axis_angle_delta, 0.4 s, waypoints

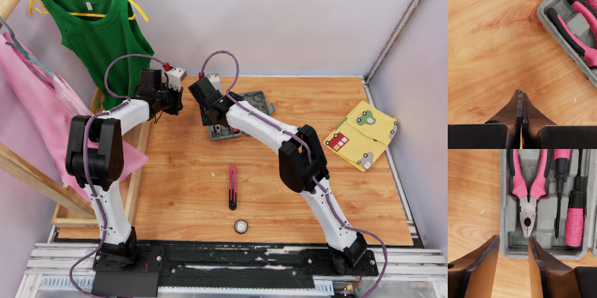R 454 75 98, 67 14 -73, 21 -98 1, 30. L 515 196 93, 69 -39 -62, -48 -88 2, 0. Camera -118 11 854, 51 3 -86, 2 -100 -2

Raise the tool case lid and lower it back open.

right position: -2.0 0.6 -1.1; rotation: -0.23 0.97 -0.03 4.0; gripper: 3.1
left position: 0.1 0.3 1.2; rotation: 0.01 -0.95 0.31 1.7
